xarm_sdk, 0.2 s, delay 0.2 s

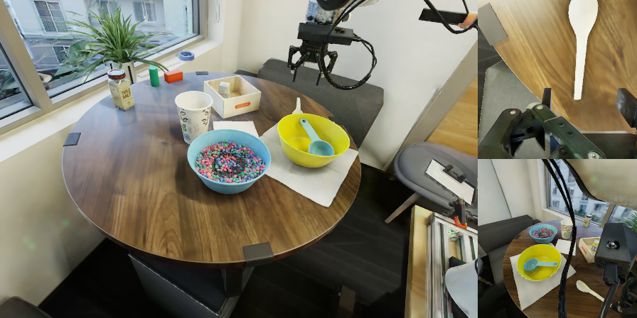R 602 -259 83, -3 1 -100, 94 34 -3, 69. Camera 413 503 404, 34 -66 -67, -84 -53 9
arm.set_servo_cartesian([602.1, -258.7, 82.9, -178.4, -1.1, 110.0])
arm.set_gripper_position(673)

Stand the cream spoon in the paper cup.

arm.set_servo_cartesian([607.7, -261.3, 72.8, -177.8, -2.9, 110.4])
arm.set_gripper_position(668)
